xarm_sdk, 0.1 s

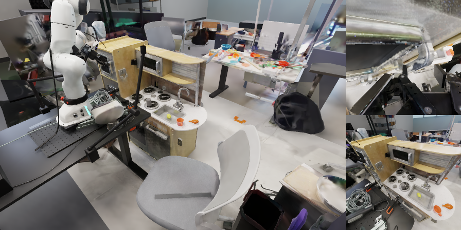R 403 296 329, 53 -55 -64, -20 -82 54, 50. Camera -317 -1081 903, 60 54 -60, 67 -74 1
arm.set_servo_cartesian([402.8, 295.6, 328.9, 139.7, -33.0, 11.3])
arm.set_gripper_position(482)

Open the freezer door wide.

arm.set_servo_cartesian([408.1, 293.4, 334.7, 139.9, -33.5, 12.6])
